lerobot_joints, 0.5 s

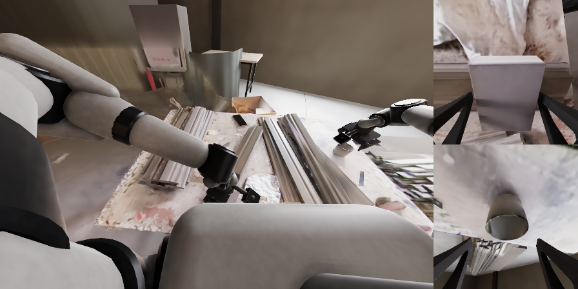R joints -53 57 -40 -43 -47 -35 -56, 496 -608 85, 10 -32 -94, 96 27 1, 85. L joints -85 40 -105 -143 14 60 -37, 236 41 71, -1 1 -100, -87 49 1, 86. Torso joints 600. Base. Camera 64 61 510, 70 0 -72, 1 -100 0
{"right_j1.pos": -52.7, "right_j2.pos": 57.3, "right_j3.pos": -39.9, "right_j4.pos": -42.6, "right_j5.pos": -46.6, "right_j6.pos": -35.1, "right_j7.pos": -55.9, "right_grip.pos": 95, "left_j1.pos": -84.5, "left_j2.pos": 40.4, "left_j3.pos": -105.3, "left_j4.pos": -142.6, "left_j5.pos": 14.0, "left_j6.pos": 60.4, "left_j7.pos": -36.9, "left_grip.pos": 96, "t1.pos": 600.0, "forward.pos": 0.0, "left.pos": 0.0, "turn_left.pos": 0.0}

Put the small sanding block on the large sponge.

{"right_j1.pos": -52.7, "right_j2.pos": 57.3, "right_j3.pos": -39.9, "right_j4.pos": -42.6, "right_j5.pos": -46.6, "right_j6.pos": -35.1, "right_j7.pos": -55.9, "right_grip.pos": 95, "left_j1.pos": -97.5, "left_j2.pos": 44.9, "left_j3.pos": -101.3, "left_j4.pos": -141.1, "left_j5.pos": 17.6, "left_j6.pos": 48.1, "left_j7.pos": -46.5, "left_grip.pos": 90, "t1.pos": 600.0, "forward.pos": -0.1, "left.pos": 0.2, "turn_left.pos": 0.0}
